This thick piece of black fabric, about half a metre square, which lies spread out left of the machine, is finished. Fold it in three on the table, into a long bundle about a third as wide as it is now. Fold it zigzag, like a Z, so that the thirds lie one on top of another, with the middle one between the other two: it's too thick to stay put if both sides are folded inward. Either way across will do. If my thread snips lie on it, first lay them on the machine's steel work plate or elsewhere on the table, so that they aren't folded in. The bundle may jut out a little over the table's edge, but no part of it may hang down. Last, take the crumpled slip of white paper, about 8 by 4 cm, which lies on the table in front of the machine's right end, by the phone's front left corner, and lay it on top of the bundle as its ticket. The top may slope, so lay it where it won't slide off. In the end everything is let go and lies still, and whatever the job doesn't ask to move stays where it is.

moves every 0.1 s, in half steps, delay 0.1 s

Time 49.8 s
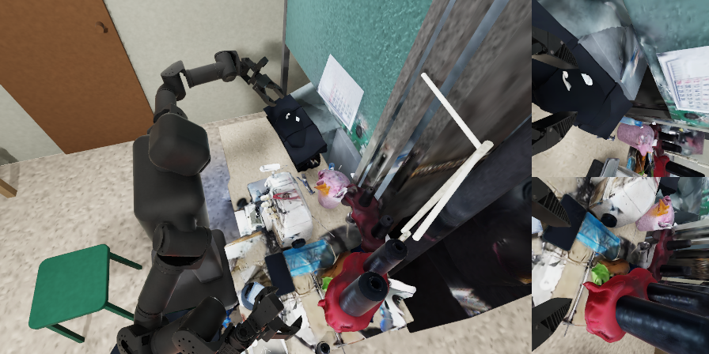C554 R517722296563559551564499423094e411725274 L517716521572549451443502418063e397685510

hold
hold
hold
hold
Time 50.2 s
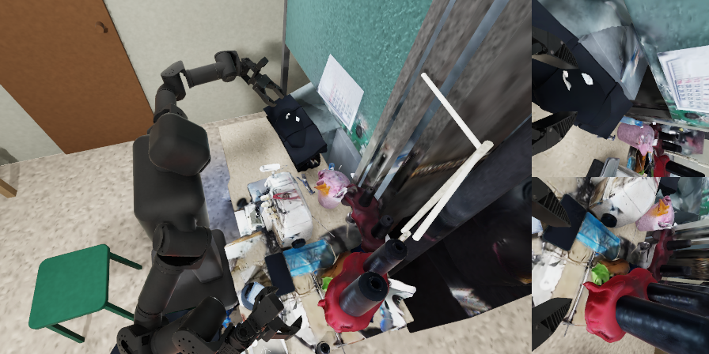C554 R517722296563559551564499423094e411725274 L517716521571550451442502418063e397685510

hold
hold
hold
hold
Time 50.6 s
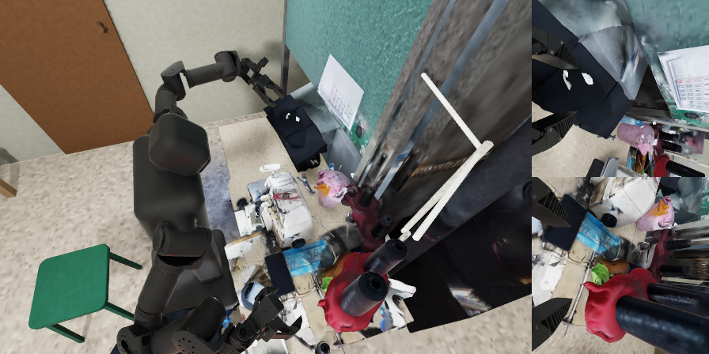C554 R517722296563559551564499423094e411725274 L517717521571550451442502418063e397685510

hold
hold
hold
hold
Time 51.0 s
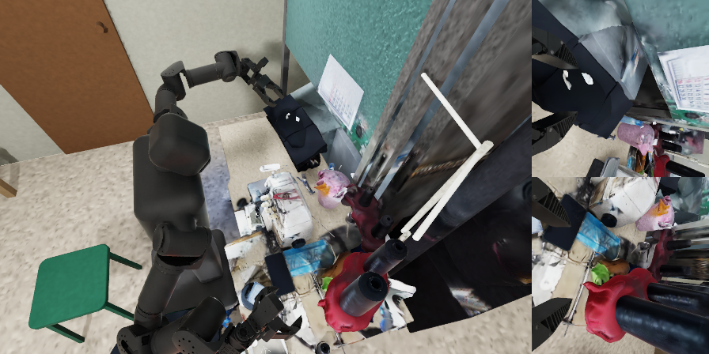C554 R517722296563559551564499423094e411725274 L517717521571550451442502418063e397685510

done
